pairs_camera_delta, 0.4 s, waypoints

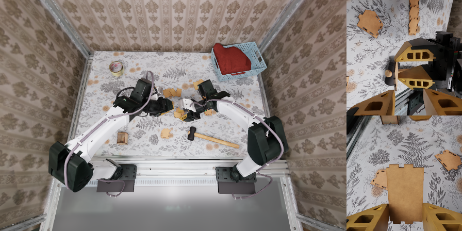R 41 -3 777, -80 34 49, -16 -91 38, 30. L -17 -30 715, 71 9 70, 68 -35 -65, 28. Camera 850, 1 -33 -94

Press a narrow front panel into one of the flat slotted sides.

R: rotation rx=+0.0 ry=+0.3 rz=+0.0 grip=-11 | L: position x=+16 y=+12 z=+28 rotation rx=-0.5 ry=-0.4 rz=+0.4 grip=-1
